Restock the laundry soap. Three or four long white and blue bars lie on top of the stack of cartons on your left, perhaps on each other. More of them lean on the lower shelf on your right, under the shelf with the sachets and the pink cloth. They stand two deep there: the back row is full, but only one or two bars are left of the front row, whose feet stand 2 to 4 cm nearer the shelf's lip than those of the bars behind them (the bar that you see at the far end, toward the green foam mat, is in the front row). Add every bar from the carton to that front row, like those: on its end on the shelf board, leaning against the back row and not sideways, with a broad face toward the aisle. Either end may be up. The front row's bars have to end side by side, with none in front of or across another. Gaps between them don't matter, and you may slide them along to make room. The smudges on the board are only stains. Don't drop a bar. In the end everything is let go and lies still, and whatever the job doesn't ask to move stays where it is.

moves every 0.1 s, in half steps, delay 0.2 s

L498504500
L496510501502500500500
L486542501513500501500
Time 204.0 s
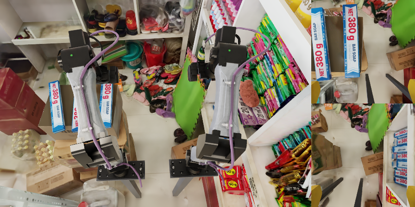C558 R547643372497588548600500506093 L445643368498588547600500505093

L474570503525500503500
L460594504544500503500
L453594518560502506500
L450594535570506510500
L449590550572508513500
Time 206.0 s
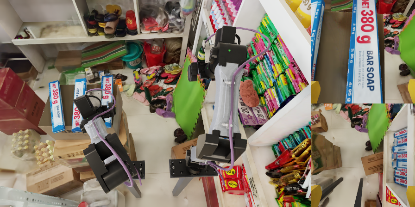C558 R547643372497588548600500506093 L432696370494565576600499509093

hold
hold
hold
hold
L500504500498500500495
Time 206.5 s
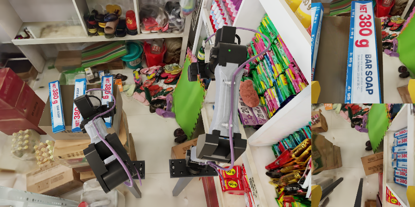C558 R547643372497588548600500506093 L432695371495563577600499508093

L500508500498500500495
L498534500
L496560501
L495584503500502500500
L490584510
L486560521509500506500
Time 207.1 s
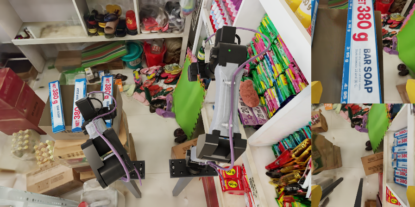C558 R547643372497588548600500506093 L434705369497567575600497507089

L481536528514500509500
L480508531517500511500
L481496526515498511500
L486490519512498508500
L490492510507498505500
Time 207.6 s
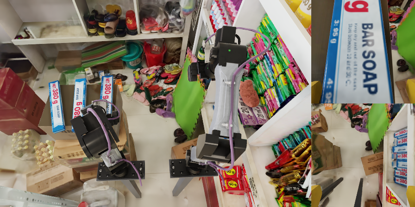C558 R547643372497588548600500506093 L433717371497566575600497506089

L493498506
L496500501
L496504499
L498504498
L498504498
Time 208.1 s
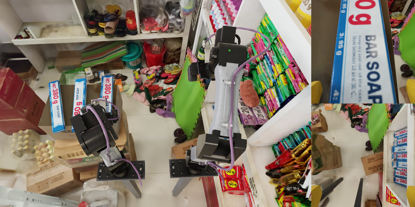C558 R547643372497588548600500506093 L432716373496563578600499506089

L498504498
L498504498
hold
hold
hold
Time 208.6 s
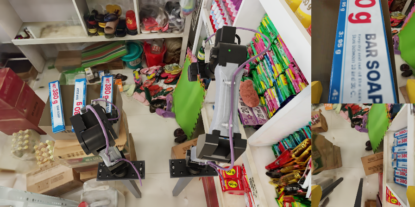C558 R547643372497588548600500506093 L432716373496563577600499506089

hold
R501502504500502500500 L498500498500498500460
R499506506498504502500 L498500498500498500460
R502522528496514509500 L498498498500500502460
R501540551494526518500 L498494498500500500460
R492564577489540527500 L498478498498500500460
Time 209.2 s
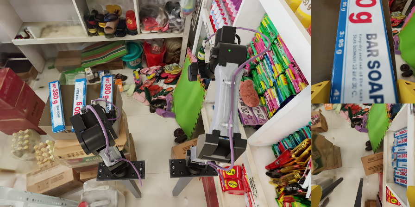C558 R547643372497588548600501505093 L432716373496563578600499506066

R479578594489550533500 L500460500498500500460
R450580603489556535500 L504432501
R430578605491558535500 L505406505496500501490
R424580586494552530500 L515380515494502501490
R430586566497546525500 L525358523493506504490
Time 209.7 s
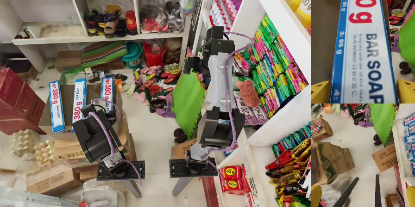C558 R541658388492592539596517479093 L433713369496567574600498508066

R451586539499536516500 L554360523504514507490
R465580526502526510500 L577374516510520510490
R478556521505516505500 L602400507521526512490
R488532519507510503500 L614410507525528513490
R494510518506508501500 L613408513536528515490
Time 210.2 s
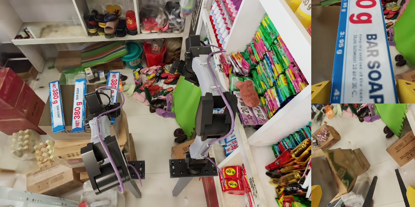C558 R531676394490593537589525462093 L446697370502572570600501496066

R495502513504506499500 L614410515540526516490
R495504505 L610426516540522514490
R497506503 L607434520541518512490
R496506501 L600452530542512507490
R496506501 L599458542547508502490
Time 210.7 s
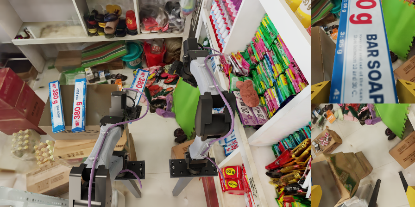C558 R530677396491591540588527460093 L473694366515568572594511469066

R496506501 L602464558551504497490
R498506500 L609464563552502493490
R500504500 L615456568555502488490
L622448572558502484490
L616438574559500477490
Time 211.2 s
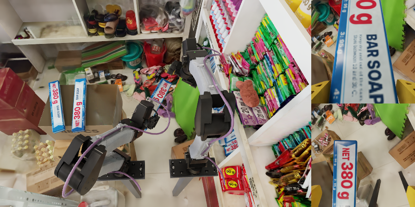C558 R530677396491591540588526459093 L494707364519569570585524453066

L607432571556498474490
L582412569551494471490
L564398568549490469490
L549388567544488468490
L542392565540488469490
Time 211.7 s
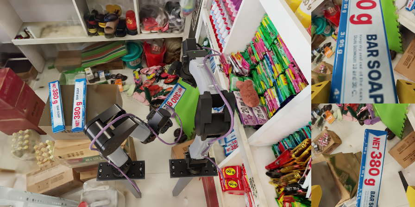C558 R530677396492591540588526459093 L507715366523563574580531449066

L539400559537490472490
L536406554533490473490
L535408552531492475490
L535410550531492475490
L532414546530492475490
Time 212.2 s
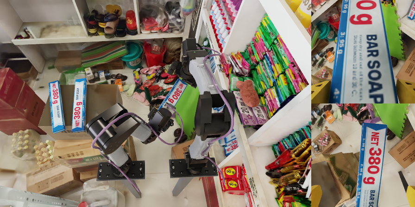C558 R530677396491591540588526459093 L508713368523559578582531452066

L526430535524494479490
L517450521517498484490
L510470510510500490490
L507482503505500493490
L504488501
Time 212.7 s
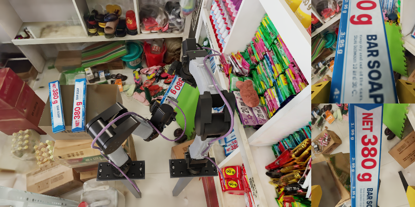C558 R530677396491591540588526459093 L512704374525547585586529458066

L504490499
L502492500
L502494500
hold
hold
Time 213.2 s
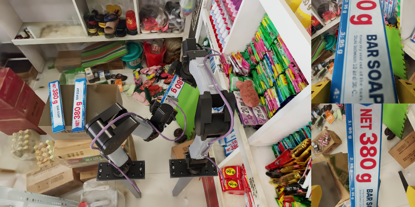C558 R530677396491591540588526459093 L512702374525546585587528459066

hold
R500504500
R498508500
R490532500498498502500
R482558500497496505500
R473590498495496505500
R468604503495496507500
R467592509502498508500
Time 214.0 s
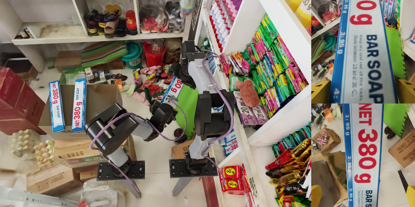C558 R528684395491593536588524460093 L512702374525546585587528459066

R469576517506500509500
R476546519510502508500
R480528521510502508500
R487512517508502507500
R492508510505500505500
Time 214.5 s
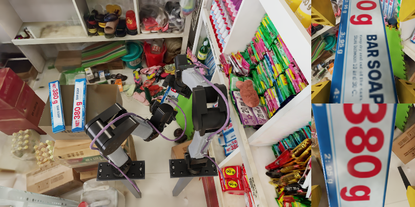C558 R524699394490593534588524460093 L512702374525546585587528459066

R493508504
R494508501
R494508499
R494508499
R494508499
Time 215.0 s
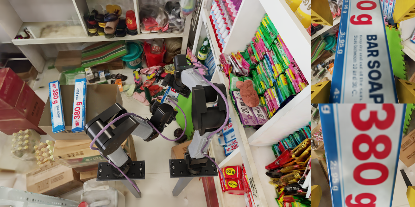C558 R524699396489593536588526460093 L512702374525546585587528459066

R496506499
R496502499
hold
hold
hold
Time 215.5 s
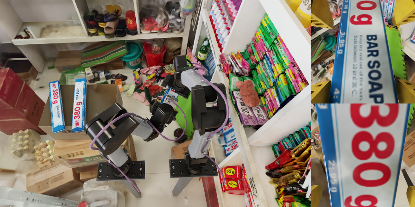C558 R523700396488592536588527461093 L512702374525546585587528459066

hold
hold
R500500500500500500460
R502500500500500500460
R502500500500500500460
R500500500500500500460
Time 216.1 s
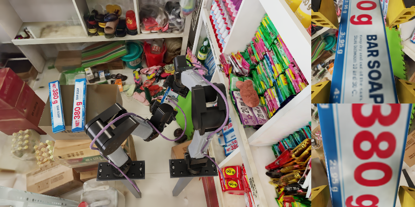C558 R523700396488592536588527461067 L512702374526546585587528459066

R500500500500500500460
R500500500500500500460
L500500500500502502528
L500500500500502502528
L500502500500502502524
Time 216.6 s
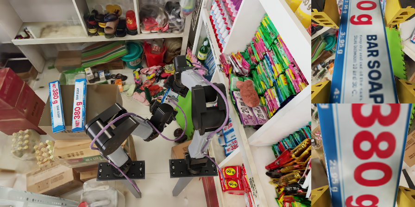C558 R523700396488592536588527461067 L512702374526545585587528459068

R499490506 L490526492494502509500
R500486508 L485544485487502515500
R500486508 L484546483487502515500
R500486508 L485546485487500515500
R500486508 L484542481487500515500
